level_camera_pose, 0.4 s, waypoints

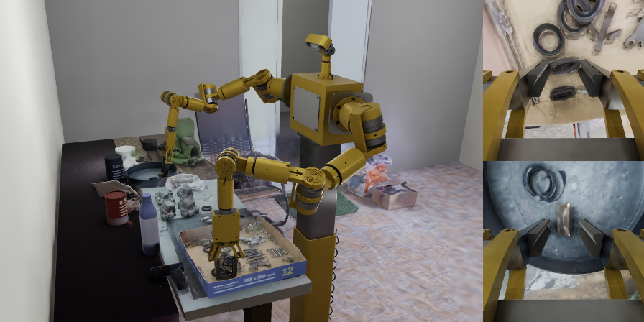R -397 838 2135, -19 98 -7, -35 0 94, 43. L -51 844 1239, -1 100 0, 98 1 21, 43. Camera 869, 0 34 94, 100 0 0
R401709784481598493465500594043 L487711560499600500598501521043

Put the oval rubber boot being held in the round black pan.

R406688783480598493465500594044 L486701565499600500598501521034
